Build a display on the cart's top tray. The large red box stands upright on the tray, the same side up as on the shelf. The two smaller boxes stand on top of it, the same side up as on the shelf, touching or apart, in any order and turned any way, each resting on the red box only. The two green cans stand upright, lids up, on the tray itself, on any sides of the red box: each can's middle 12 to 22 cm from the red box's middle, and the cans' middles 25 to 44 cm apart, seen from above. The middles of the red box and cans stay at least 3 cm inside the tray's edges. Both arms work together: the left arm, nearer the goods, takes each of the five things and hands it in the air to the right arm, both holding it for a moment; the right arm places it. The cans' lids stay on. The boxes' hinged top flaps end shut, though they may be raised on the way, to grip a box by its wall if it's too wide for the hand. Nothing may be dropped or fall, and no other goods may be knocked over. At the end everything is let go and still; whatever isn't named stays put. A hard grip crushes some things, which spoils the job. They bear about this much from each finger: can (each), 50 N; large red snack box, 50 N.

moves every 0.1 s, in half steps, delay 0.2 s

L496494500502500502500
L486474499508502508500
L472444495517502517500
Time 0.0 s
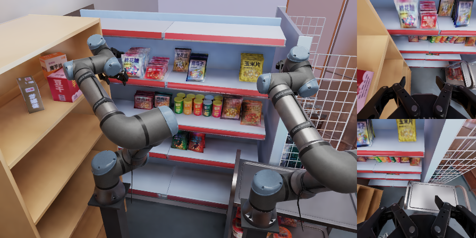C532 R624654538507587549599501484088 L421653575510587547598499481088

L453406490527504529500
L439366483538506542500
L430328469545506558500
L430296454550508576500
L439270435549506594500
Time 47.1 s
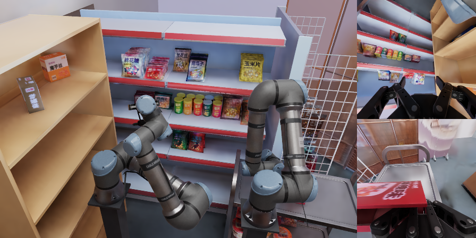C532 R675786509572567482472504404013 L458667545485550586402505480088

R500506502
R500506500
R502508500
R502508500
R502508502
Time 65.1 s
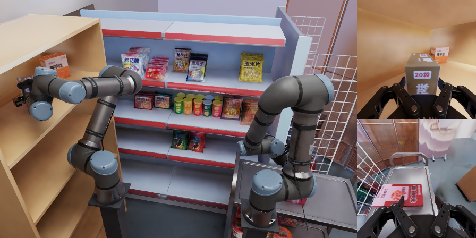C532 R663761516568570480473500404087 L331641525444520581582500557088

hold
hold
L500502500500500500460
L500502500500500500460
L500500500500500500460
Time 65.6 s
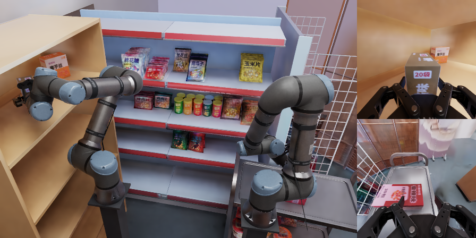C532 R663761516568570480473500404087 L331641525444520581582500557088

hold
L500500500500500500460
L500500500500500500460
L500500500500500500460
L500500500500500500460
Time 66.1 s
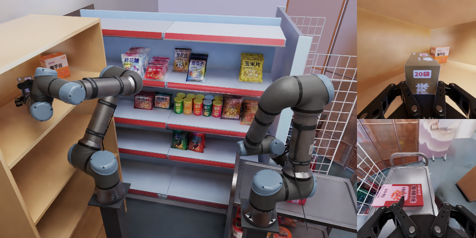C532 R663761516568570480473500404087 L331641525444520581582500557067

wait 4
L500490500
L500480500
L500468500
L500458500
L500466500
L500474500
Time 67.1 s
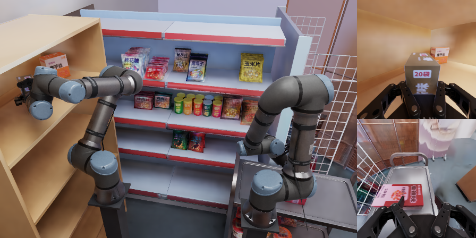C532 R663761516568570480473500404087 L331639525444520581582500557067

L500484500
L500492500
L500496500
hold
hold
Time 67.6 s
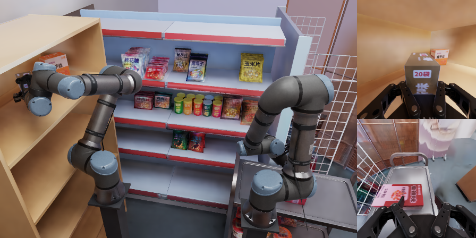C532 R663761516568570480473500404087 L331636525444520581582500557067

hold
L507498510500502500490
L524496537500512500490
L552490577500528500490
L590486622500544500490
L632480659500562500490
L674476683500576500490
L648480647500562500490
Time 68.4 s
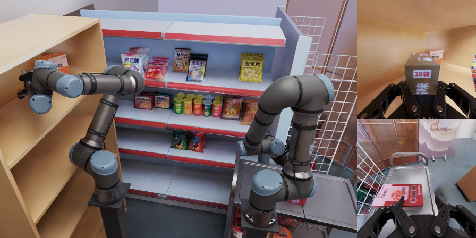C532 R663761516568570480473500404087 L338634536455520587589500546067

L676478647500568500490
L701476638500572500490
L733474634500580500490
L691478600500564500490
L697478584500564500490
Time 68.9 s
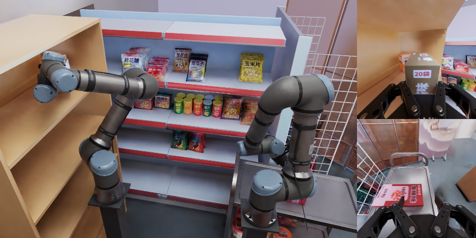C532 R663761516568570480473500404087 L364631559489519597599500511067

L688480565500560500490
L677482549500556500490
L644486535500546500490
L601490521500532500490
L561494511500518500490
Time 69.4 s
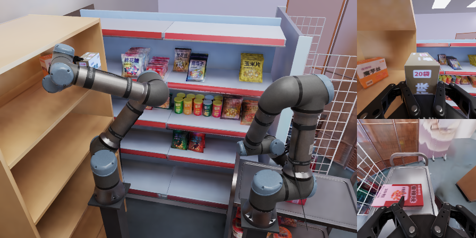C532 R663761516568570480473500404087 L393627571521519596598500479067

L532498506500510500490
L514500503
L508500502
hold
hold
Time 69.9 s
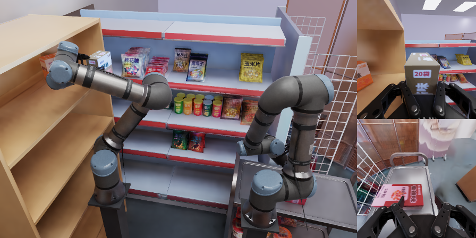C532 R663761516568570480473500404087 L400627572528519594596500471067

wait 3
L508506502500502500490
L534522504500512500490
L577544508500526500490
L627572510500542500490
L676600505500560500490
L720624493500572500490
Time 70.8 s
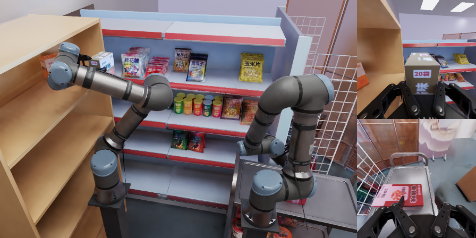C532 R663761516568570480473500404087 L406630573534519592594500465067

L682602489500560500490
L701614472500566500490
L716622453500570500490
L672600457500556500490
L689610436500562500490
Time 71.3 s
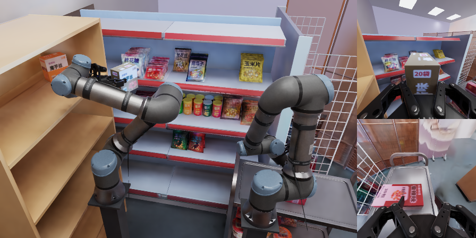C532 R663761516568570480473500404087 L434646572563520576577500436067

L688612420500562500490
L689614406500564500490
L673606403500560500490
L634584417500546500490
L589556439500532500490
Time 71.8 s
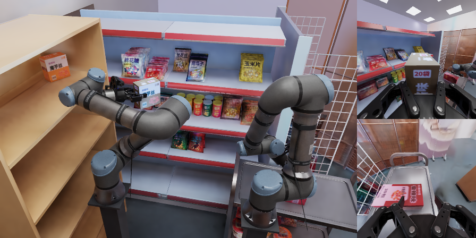C532 R663761516568570480473500404087 L463663562584520551552500415067

L552534463500518500490
L527518479500510500490
L513510489
L508504494
L504502498
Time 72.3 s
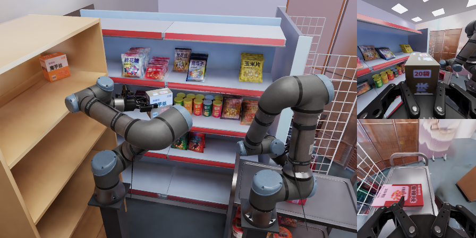C532 R663761516568570480473500404087 L474669554590520540541500409067

hold
hold
hold
hold
hold
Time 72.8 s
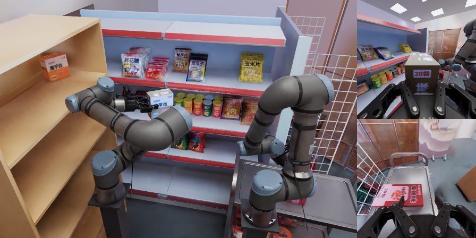C532 R663761516568570480473500404087 L474670554590520539540500408067

R494500506500500502500
R475502525502498508500
R447504557503498518500
R409502595504496530500
R364498631504494542500
R318486663503492554500
R347484636502494546500
R309468652503490554500
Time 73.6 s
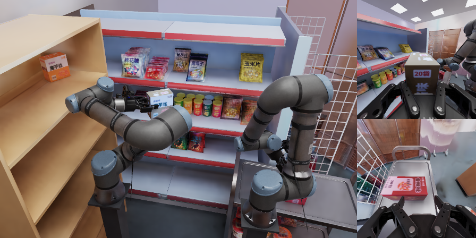C532 R651762528559579483474498403087 L474670554590520539540500408067

R270444664503486562500
R308448632503488552500
R261420646501484562500
R319434605500488546500
R268398620501482558500
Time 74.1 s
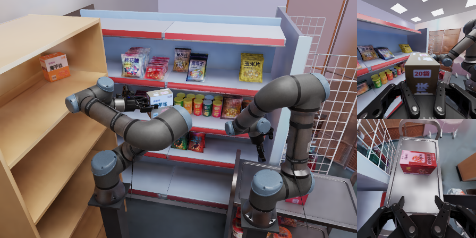C532 R622756551535593486481493402087 L474670554590520539540500408067

R320416587500486544500
R263374600501480558500
R313398574500484546500
R258350578499478560500
R313380556500484546500
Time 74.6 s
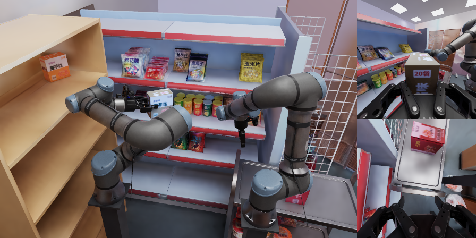C532 R590743567510599488492489401087 L474670554590520539540500408067

R260330554499476558500
R316364537500482546500
R269312530499476558500
R323350519498480544500
R284300507499474556500
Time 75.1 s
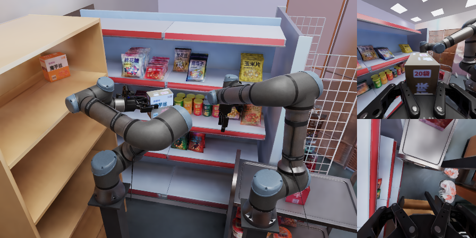C532 R559722575484598488505489401087 L474670554590520539540500408067

R338344502498480542500
R305298488499474552500
R355342485498480540500
R330302471498476548500
R323276455497472554500
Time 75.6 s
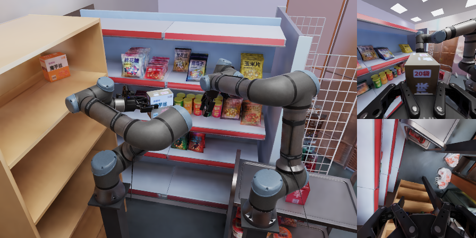C532 R531696576461591484519491402087 L474670554590520539540500408067

R358314461498478544500
R359300449498476546500
R375310444498478542500
R391322445498478538500
R415356452498482530500
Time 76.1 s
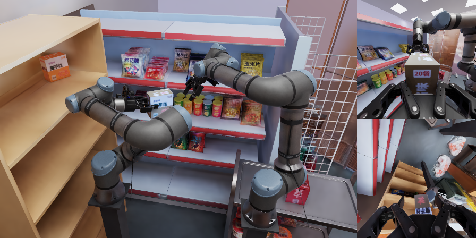C532 R508667570443579477533496406087 L474670554590520539540500408067

R444400467499488522500
R469440478499492512500
R483468489498496506500
R492484494
R496492496
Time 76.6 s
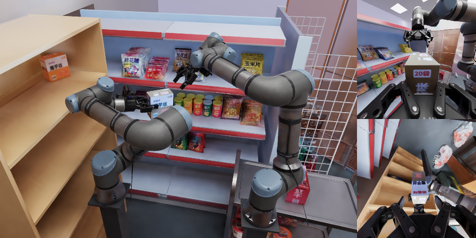C532 R498650565436571472540500408087 L474670554590520539540500408067

R498496498
hold
hold
hold
hold
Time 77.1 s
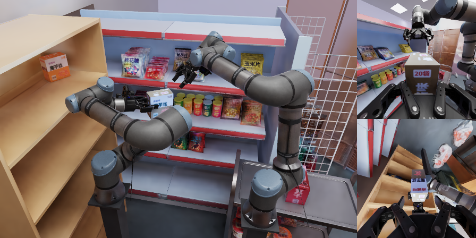C532 R497649564435571471540499408087 L474670554590520539540500408067

R492510496500500502500
R486518493500502504500
R477526489500502506500
R475530485500502506500
R479524487500502506500
R479524487
R479522487
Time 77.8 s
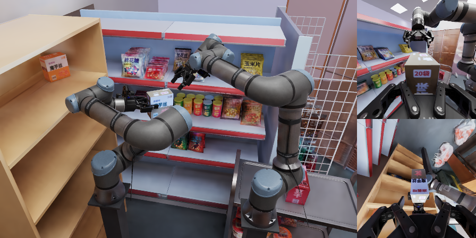C532 R495652563434569472540500408087 L474670554590520539540500408067

R477522487
R477522489
R479520489
R482520491
R486516493
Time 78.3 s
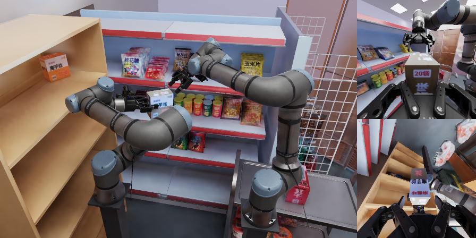C532 R491655561433568472539501408087 L474670554590520539540500408067

R486516493
R488514495
R488514495
R490514495
R490514495
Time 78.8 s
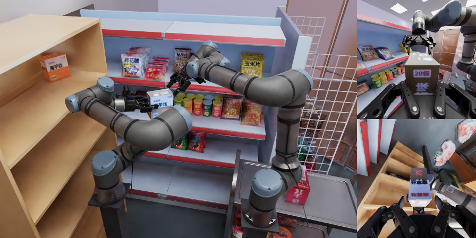C532 R489658560433568472539501408087 L474670554590520539540500408067

R492514496
R492512496
R492512496
R494510498
R494510498
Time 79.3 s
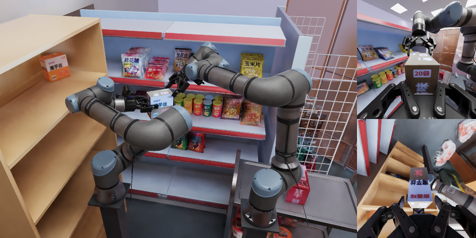C532 R487659560433568472539501408087 L474670554590520539540500408067

R494508498
R494508498
R494508498
R496508498
R496508498
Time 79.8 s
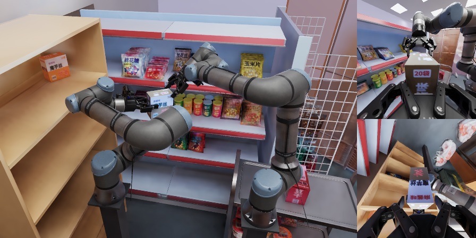C532 R486660559433568472539501408087 L474670554590520539540500408067

R496508498
R496508496
R496508496
R496508498
R496508498
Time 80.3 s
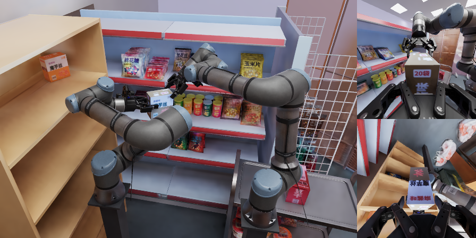C532 R486661559433568472539501408087 L474670554590520539540500408067

R498506500
R498504500500500500460
R500504500500500500460
R500502500500500500460
hold
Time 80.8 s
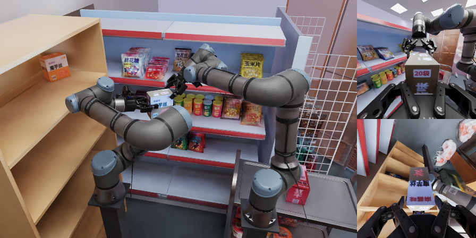C532 R485662559433568472539501408087 L474670554590520539540500408067

R500502500500500500460
R500502500500500500460
R500502500500500500460
R500502500500500500460
hold
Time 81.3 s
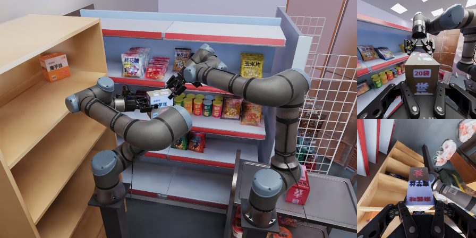C532 R485662559433568472539501408067 L474670554590520540540500408067

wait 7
L500502498500500500521
L500502498500500500521
L500500498500500500521
L502500498500500500521
L500500498500500500516
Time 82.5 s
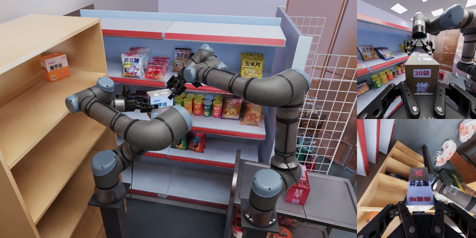C532 R485662559433568472539501408067 L474670554590520540540500408072

hold
hold
hold
hold
hold
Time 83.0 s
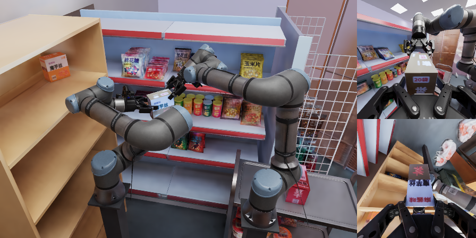C532 R485662559433568472539501408067 L474670554590520540540500408088

hold
hold
L467474486
L434448471
L404422459
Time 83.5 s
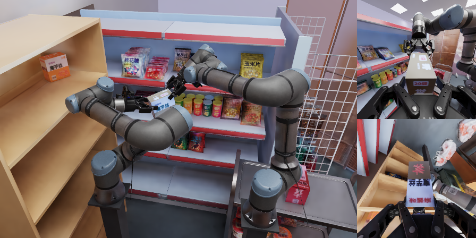C532 R485662559433568472539501408067 L474670554590519540540500408088

L383406450
L406422457
L434442469
L463466480
L482482491
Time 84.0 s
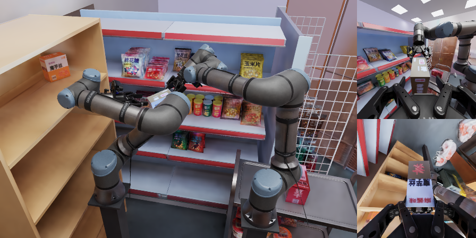C532 R485662559433568472539501408067 L460659548590520540540500409088

L492490494
L496494498
hold
hold
hold
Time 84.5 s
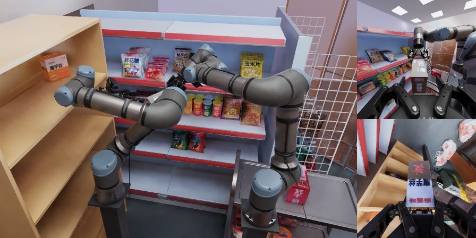C532 R485662559433568472539501408067 L457657547590519540540500408088

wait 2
R508504504
R531516518502500498490
R566534539504502496490
R611558558508504494490
R660580578510504492490
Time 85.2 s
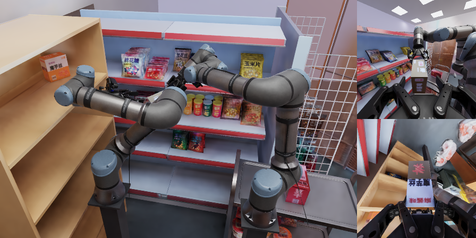C532 R487663560433569472539501408067 L458657547590520540540500408088

R709602588512504491490
R676584569510504493490
R708596566510504492490
R741608556510504492490
R698588540508502492490
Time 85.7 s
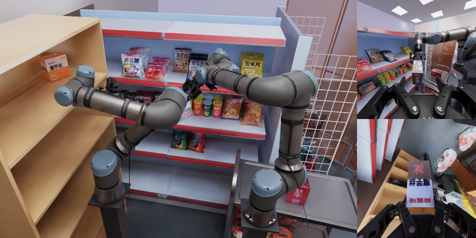C532 R512675571435573477538505407067 L458657547590519540540500408088

R738602528508502492490
R767610508508500494490
R718590501506500496490
R747600481506500496490
R764606457
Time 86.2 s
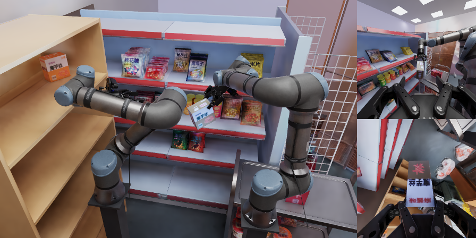C532 R547690577438576481537507407067 L458657547590520540540500408088

R712584457
R731592432504500500490
R734592408
R684574421
R689576400502498504490
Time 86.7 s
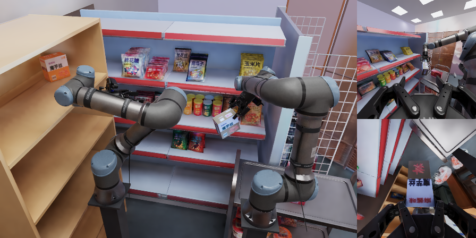C532 R582704571439577483537509407067 L458657547590519540540500408088

R682574385502498506490
R680574369503496510490
R667570361503498510490
R641562367503498512490
R610550384503498510490
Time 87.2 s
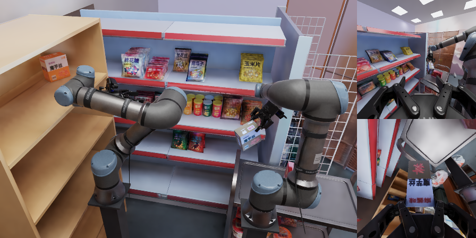C532 R610715555437576484537511408067 L458657547590519540540500408088

R578536412502498508490
R549522441
R528512465
R513506481
R505504490
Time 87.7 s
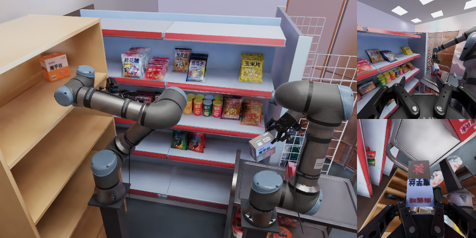C532 R624721541434573484538514409067 L458657547590519540540500408088

R502502494
hold
hold
hold
hold
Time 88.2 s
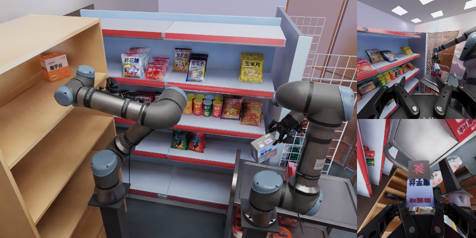C532 R625721539434573484538514409067 L458657547590519540540500408088

hold
R516506501498506500490
R558522499496520500490
R622546490490540501490
R689574472486562501490
R744598446482580503490
R704584448486566503490
R718594421484572505490
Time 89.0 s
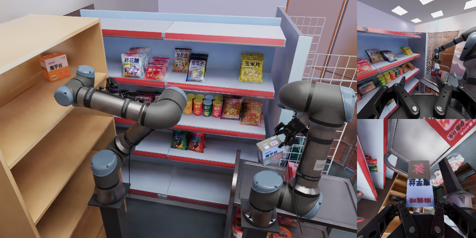C532 R640727537432573493521510403067 L458657547590519540540500408088

R713598401484572505490
R666578415488556505490
R656578408488554505490
R620562422492542504490
R583544442494530502490
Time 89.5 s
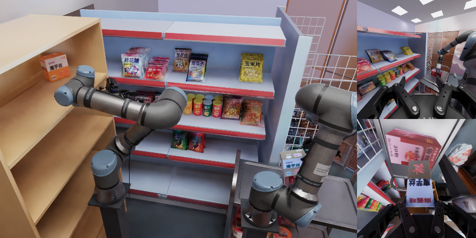C532 R670741525431571512486503401067 L458657547590519540540500408088

R554530463496520502490
R529516480498510500490
R516508491
R508504496
R504504498
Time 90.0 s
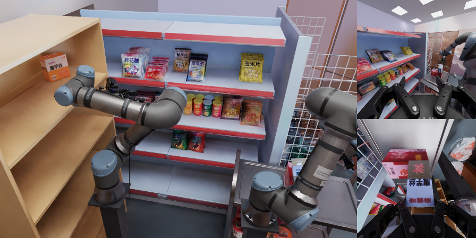C532 R680746518432571519473500404067 L458657547590520540540500408088

R504502500
hold
hold
hold
hold
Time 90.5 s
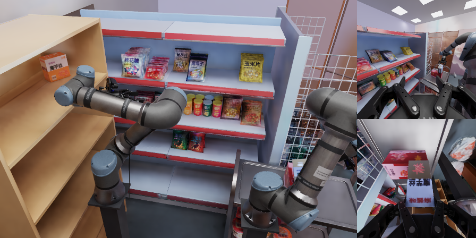C532 R681746518432571519473500404067 L458657547590520540540500408088

hold
R498502500
R498504500
R498506498
R500508498
R500508498
R500508498
R500508498
R500510496
R500510496
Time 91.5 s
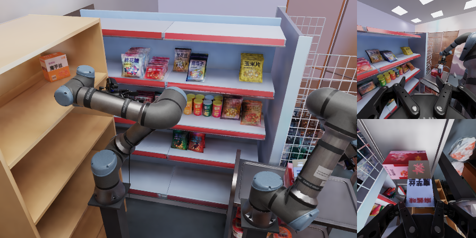C532 R681747518432571519473500404067 L458657547590520540540500408088

R500500500
R500500500
hold
hold
R500498500500500500515
R500500500500500500515
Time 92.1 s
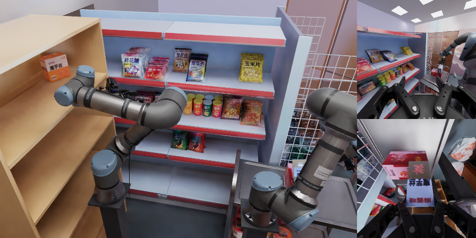C532 R681748518432571519473500404067 L458657547590520540540500408088

R500500500500500500515
R500500500500500500515
R500500500500500500514
hold
hold
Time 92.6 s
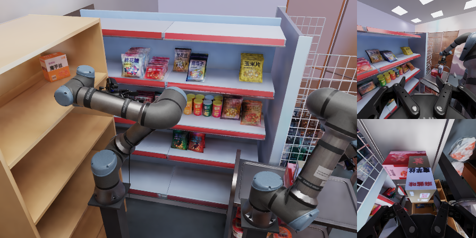C532 R682747518432571519473500404082 L458657547590520540540500408088

hold
hold
hold
hold
hold
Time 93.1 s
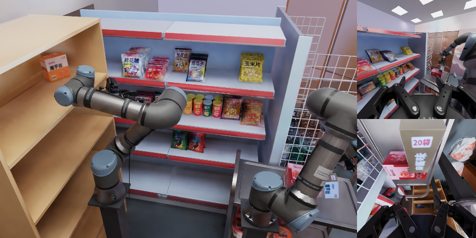C532 R682747518432571519473500404082 L458657547590520540540500408088

R524462493
R547422486
R571386480500500500506
R587360476500500500506
R571386478500500500506
